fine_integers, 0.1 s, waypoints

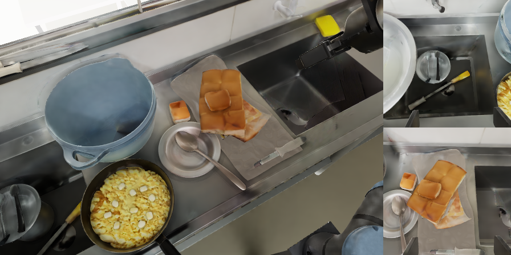R 382 -414 427, 48 0 -88, 3 -100 2, 88. L 379 407 432, 47 -1 -88, -1 -100 1, 88. Camera 152 5 798, 46 -24 -86, -47 -88 0
38211,-41413,42731,30324,462,7807,8760,37873,40748,43162,30347,-92,7664,8760

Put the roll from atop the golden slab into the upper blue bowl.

40148,-40509,40660,30389,1984,7214,8760,37874,40748,43162,30347,-92,7664,8760
